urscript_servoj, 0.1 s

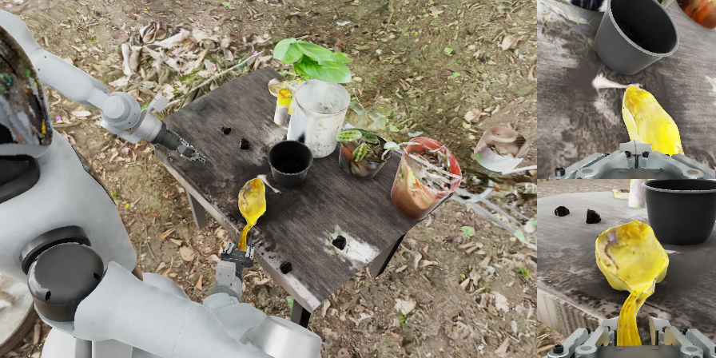R joints -163 -38 63 113 57 36 34, 384 -76 11, 67 64 -39, 69 -72 0, 28. L joints 153 11 -98 -136 -126 2 -32, 396 117 140, 55 -46 -70, -8 -86 50, 0. Camera 118 -563 1048, 34 48 -81, 82 -58 0
servoj([-2.8386, -0.6589, 1.1024, 1.9640, 0.9897, 0.6231, 0.5962]) # right
rq_move(184) # right
servoj([2.6732, 0.1993, -1.7155, -2.3726, -2.1991, 0.0410, -0.5658]) # left
rq_move(255) # left

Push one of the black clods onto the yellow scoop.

servoj([-2.6361, -0.5638, 1.0434, 2.0758, 1.1021, 0.4354, 0.4584]) # right
rq_move(255) # right
servoj([2.6838, 0.2365, -1.7132, -2.3731, -2.2038, 0.0065, -0.5805]) # left
